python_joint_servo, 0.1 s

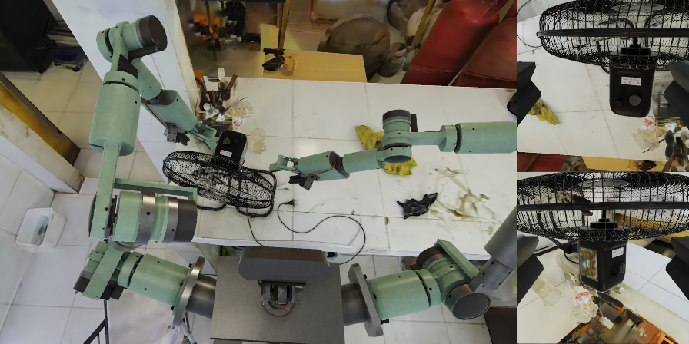R joints 55 57 -19 -113 124 30 -80, 294 -3 471, 18 71 -68, 3 69 72, 75. L joints -93 109 -70 94 -46 97 -162, 324 222 563, 3 -30 -95, 27 92 -28, 74. Camera -114 37 1235, 47 3 -88, 6 -100 0
right.servo_j([0.957, 0.997, -0.332, -1.976, 2.163, 0.522, -1.402])
right.gripper.move(0.075)
left.servo_j([-1.628, 1.910, -1.224, 1.632, -0.795, 1.692, -2.820])
left.gripper.move(0.074)

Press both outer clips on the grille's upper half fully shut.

left.servo_j([-1.628, 1.904, -1.224, 1.634, -0.792, 1.690, -2.818])
left.gripper.move(0.075)
